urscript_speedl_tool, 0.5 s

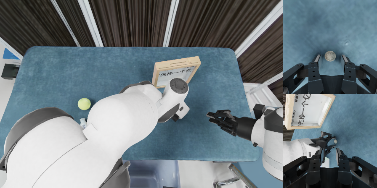R 298 612 154, -53 71 46, 54 70 -46, 28. L 134 817 237, -2 100 -1, -70 -2 -72, 42. Camera 835, 1 92 39, 100 -1 0

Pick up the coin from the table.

speedl(in_tool([-0.003, -0.008, 0.011, 0.00, 0.00, 0.00]), a=5) # right
rq_move(170) # right
speedl(in_tool([-0.002, -0.001, -0.016, 0.01, 0.08, 0.00]), a=5) # left
rq_move(254) # left
